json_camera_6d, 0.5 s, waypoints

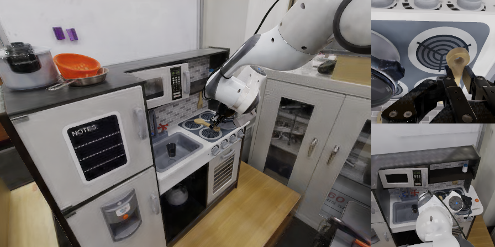R 134 10 904, -34 57 75, -72 36 -60, 20. Camera 586, -3 -87 -49
{"arm": {"position": [0.134, 0.010, 0.904], "rotation": [0.613, 0.736, -0.288, -0.716, 0.362, -0.597], "gripper": 0.020}}

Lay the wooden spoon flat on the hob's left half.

{"arm": {"position": [0.121, 0.041, 0.937], "rotation": [0.593, 0.748, -0.298, -0.734, 0.349, -0.583], "gripper": 0.004}}
